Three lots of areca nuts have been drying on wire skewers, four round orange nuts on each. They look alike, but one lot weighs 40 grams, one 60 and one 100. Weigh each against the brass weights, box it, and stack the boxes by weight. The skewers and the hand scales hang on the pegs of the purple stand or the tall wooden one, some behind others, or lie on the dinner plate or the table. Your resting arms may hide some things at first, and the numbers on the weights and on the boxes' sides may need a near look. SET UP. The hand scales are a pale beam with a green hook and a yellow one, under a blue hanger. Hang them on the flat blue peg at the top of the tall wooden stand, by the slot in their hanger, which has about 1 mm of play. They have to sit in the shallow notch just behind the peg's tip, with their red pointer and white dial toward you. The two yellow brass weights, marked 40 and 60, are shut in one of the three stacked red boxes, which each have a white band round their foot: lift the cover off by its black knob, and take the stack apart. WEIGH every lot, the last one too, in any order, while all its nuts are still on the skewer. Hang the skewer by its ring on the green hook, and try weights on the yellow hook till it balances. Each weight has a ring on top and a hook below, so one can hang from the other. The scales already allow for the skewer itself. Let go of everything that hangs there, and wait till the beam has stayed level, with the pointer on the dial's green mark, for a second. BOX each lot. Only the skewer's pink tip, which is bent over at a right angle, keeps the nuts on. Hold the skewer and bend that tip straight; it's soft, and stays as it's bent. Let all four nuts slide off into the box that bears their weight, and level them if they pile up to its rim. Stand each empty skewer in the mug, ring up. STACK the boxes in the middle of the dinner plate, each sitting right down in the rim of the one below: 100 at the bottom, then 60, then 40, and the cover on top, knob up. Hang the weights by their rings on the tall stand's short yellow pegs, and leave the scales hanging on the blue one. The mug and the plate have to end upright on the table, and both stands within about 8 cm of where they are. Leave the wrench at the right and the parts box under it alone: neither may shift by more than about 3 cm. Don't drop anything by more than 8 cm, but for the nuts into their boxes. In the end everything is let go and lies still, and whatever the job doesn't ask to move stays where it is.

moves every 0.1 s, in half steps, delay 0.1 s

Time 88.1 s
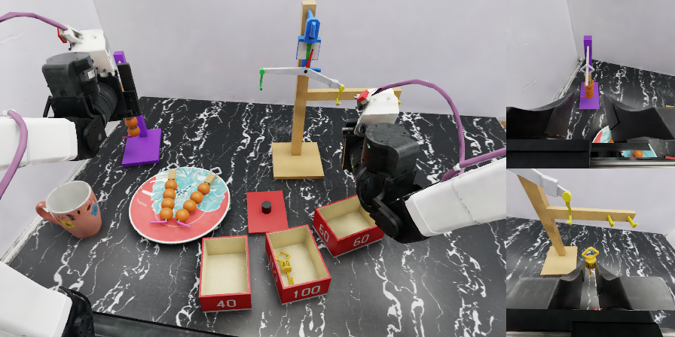C543 R550603390507500600599489493021 L428590405484513598599499516061

R461404525537486513490
R464406516533486512490
R466410512531488512490
R468416512529488512490
R469418510527488509490
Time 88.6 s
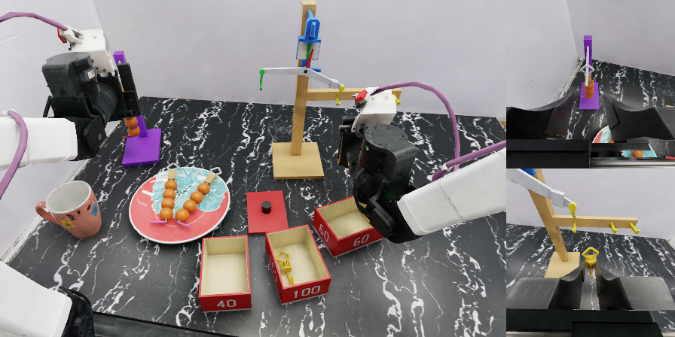C543 R549600392506494600599491494021 L428590405484513598599499516061

R471426508525490509490
R479444504519492506490
R488464501511496505490
R494482497506498503490
R496490498
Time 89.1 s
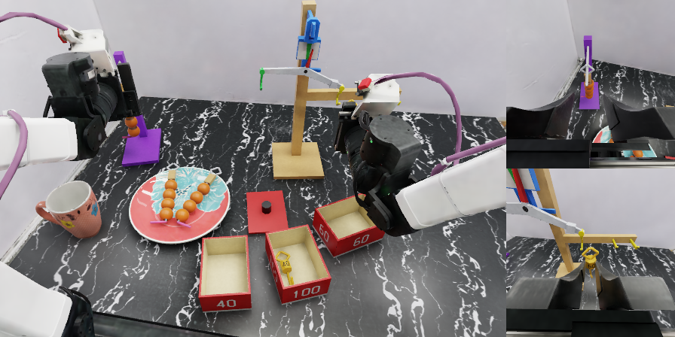C543 R546592394502484599600495497021 L428590405484513598599499516061

R498496498
R498496498
hold
hold
hold
hold
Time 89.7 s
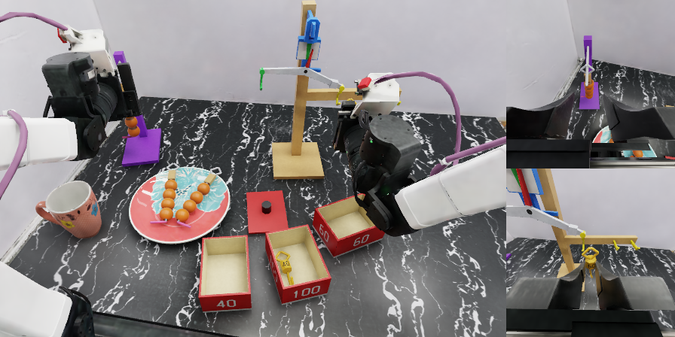C543 R545591393502483599600495497021 L428590405484513598599499516061

hold
hold
R502506500
R502506500
R502506500
R502506500
